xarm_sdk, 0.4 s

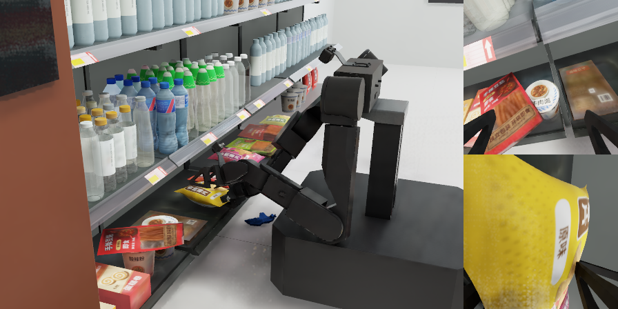R 527 -133 57, 87 -15 -47, 46 -8 88, 74. L 442 235 280, 92 3 -39, -9 -95 -30, 99. Camera -232 1668 950, 34 -87 -34, -93 -37 0
right.set_servo_cartesian([526.9, -133.2, 57.0, 118.0, 0.0, 80.0])
right.set_gripper_position(630)
left.set_servo_cartesian([441.8, 234.6, 279.8, -142.1, -60.4, -39.8])
left.set_gripper_position(844)

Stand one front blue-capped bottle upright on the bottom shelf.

right.set_servo_cartesian([532.0, -121.5, 92.7, 117.5, 0.0, 81.3])
right.set_gripper_position(610)
left.set_servo_cartesian([448.8, 207.2, 332.2, -142.5, -64.9, -39.6])
left.set_gripper_position(762)
